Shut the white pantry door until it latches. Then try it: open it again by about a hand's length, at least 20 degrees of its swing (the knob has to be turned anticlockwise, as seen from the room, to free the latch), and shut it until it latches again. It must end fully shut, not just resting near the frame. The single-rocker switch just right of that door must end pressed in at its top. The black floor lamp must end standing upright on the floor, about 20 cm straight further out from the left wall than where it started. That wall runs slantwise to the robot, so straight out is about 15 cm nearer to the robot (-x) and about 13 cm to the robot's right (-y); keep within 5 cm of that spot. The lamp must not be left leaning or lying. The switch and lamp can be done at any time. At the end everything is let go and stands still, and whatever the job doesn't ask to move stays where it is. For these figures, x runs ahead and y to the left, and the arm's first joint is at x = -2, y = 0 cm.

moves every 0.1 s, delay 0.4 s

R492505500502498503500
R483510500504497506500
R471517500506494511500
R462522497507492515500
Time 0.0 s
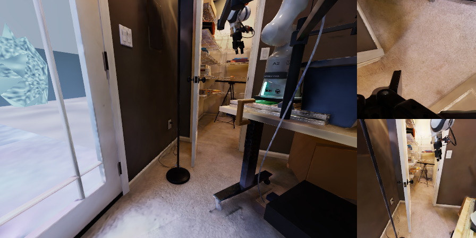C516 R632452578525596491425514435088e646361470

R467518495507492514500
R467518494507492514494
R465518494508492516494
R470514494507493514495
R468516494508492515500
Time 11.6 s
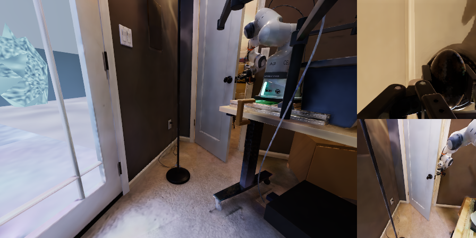C516 R638504612413545480523500403035e648407541

R500497503501501501519
R500496503501501501510
R500496503
R500496503
R500496503
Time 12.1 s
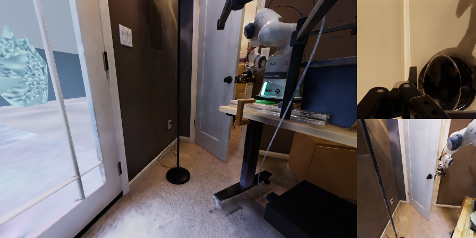C516 R638505611414545478524499403064e648408541

R499496503
R499496503
R499497502
R500498501
hold
R509491500501500497500
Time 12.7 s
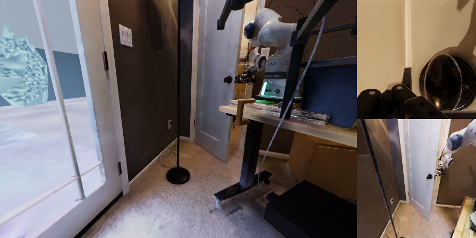C516 R638505611413545479523499403069e648408541

R519483500502500494500
R534470494503500487500
R545461486504499481500
R541464473504499479500
R532472463504500479500e486438457
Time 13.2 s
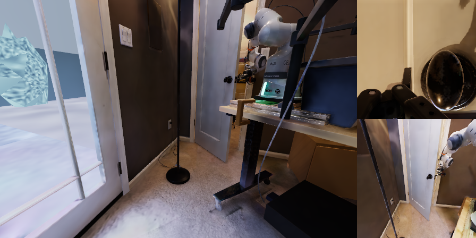C516 R639504612413545480522500403069e648406540

R521483456504500481500e486439453
R513492450504499482494
R510496445505499482494
R509497443505499482500
R507496442505499482500
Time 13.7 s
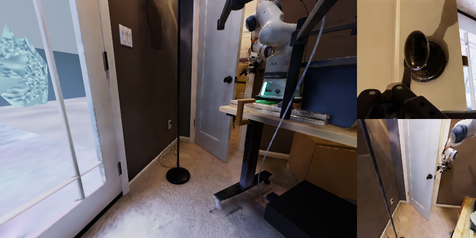C516 R655491608425563482523500403069e646395533

R506494441506499482500
R503493446506500484500e518451417
R493492448506501482500e531454403
R485492449507501480500
R470492456509500478500
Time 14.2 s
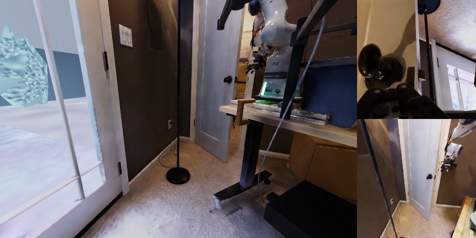C516 R663489592443580484525499403063e642377516

R456491462511500478500
R446492468512499478500
R444493472513499478500
R446495473513499477500
R451497474512500476500
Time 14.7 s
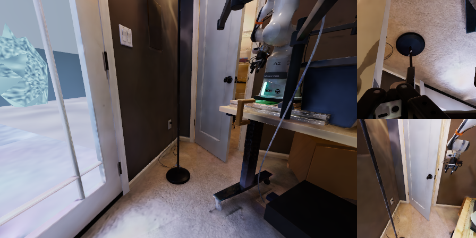C516 R666489576465592486526495404063e648365492

R456498474512500475500
R459499476511500475500e495501466
R460499478512500475500e491501476
R460500481512500476500
R459501490512501476500
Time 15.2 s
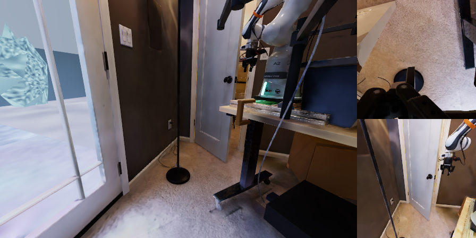C516 R646487565498600496528497404063e655362466

R459502499512503476500
R463504515513505477500
R464508529513507479500
R472509532510506484500
R471512538510507485500
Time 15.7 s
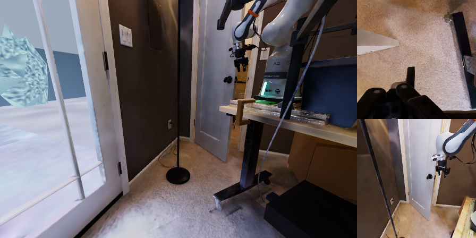C516 R631487558529596508527500404063e650361460

R470514542511507485500
R472512539510506486500
R467514540511506486500
R465514542512507485500
R468513538511506487500
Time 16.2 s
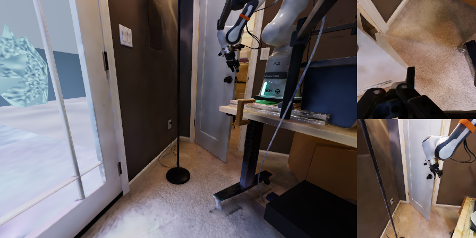C516 R621487564550585518521509403063e640361471

R466514538511506487505
R468514536510506487505
R470513534510505488500
R473512529508504490500
R476511525508503492500
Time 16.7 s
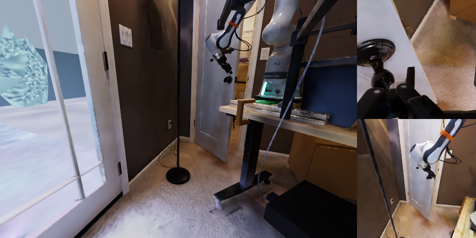C516 R613489576565573523514518403064e629365489

R479509522507503493500
R481507519507502494500
R482507517506501495500
R483507515505501495500
R484506514505500495500
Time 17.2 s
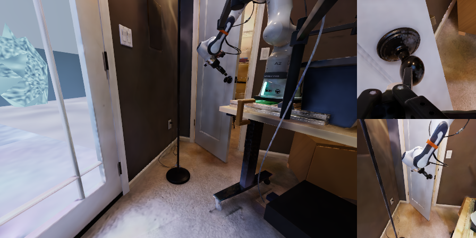C516 R607492585575562524510525404068e619373502

R485506514505500495500
R486506513505500496500
R488506511504500497500
R490505509504500498500
R491505507503499498500
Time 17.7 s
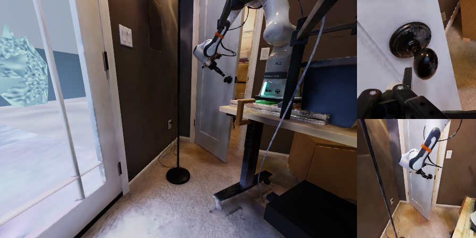C516 R603493589579557524509528404068e614377507

R492504505503499499500
R492504504503498499500
R492503504503498499500
R493503503
R495503502
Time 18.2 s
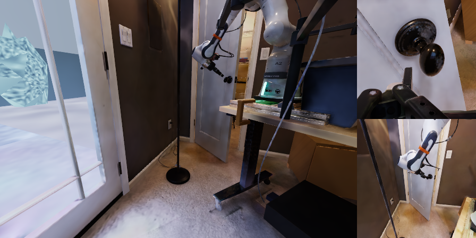C516 R602493591580555524508530405068e612380509

R498502502
hold
hold
hold
hold
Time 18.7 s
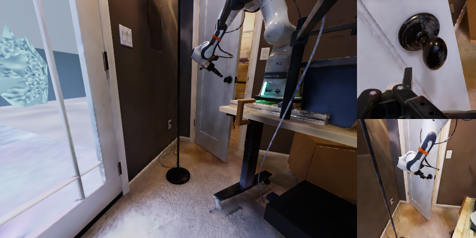C516 R600494592580553527510532406068e611380510

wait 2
R512507503
R524515508
R523515507
R529523509499498501500
R532527510499497502500
R531526508500497502500
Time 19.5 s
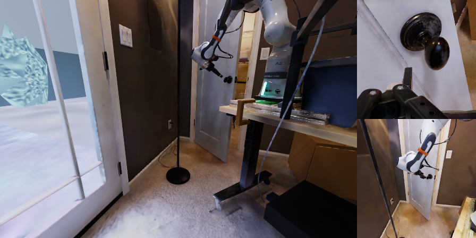C516 R601494593581552527510532406068e611381510

R528523506500498503495
R522520504500498503495
R513514501500499503500
R506510499499499503500
R501507498499499503460
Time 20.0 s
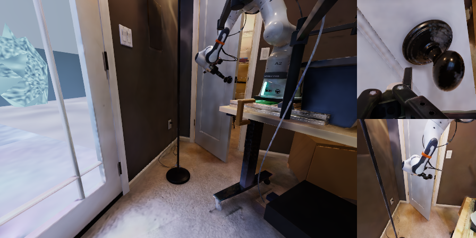C516 R612500598582551527512532406068e612382513

R500506498500499503460
R500506498500499503460
R500506498500499503460
R500505499500499503460
R498503501500499503464
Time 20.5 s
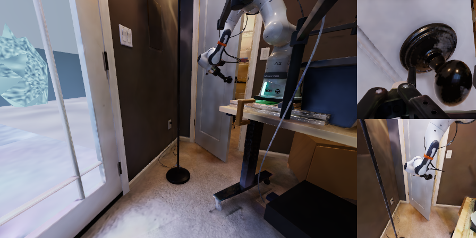C516 R616503599582551527512532406056e613383515

R498503501500499503464
R498503501500499503464
R498503501
R498503501
R498503501
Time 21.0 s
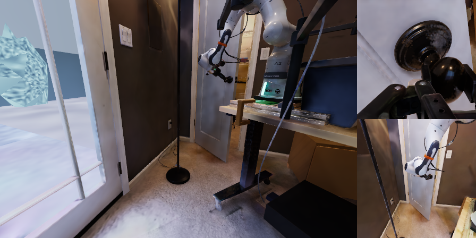C516 R617504598581551527512532406036e614383514

R498503501
R506503505500497503490
R514503510500495503490
R526503517500492503490
R536503523500490502490
R542503528499488502490
R532503522499491503490
R530503523499491503490
R528503524499490503490
R529503526499489503490
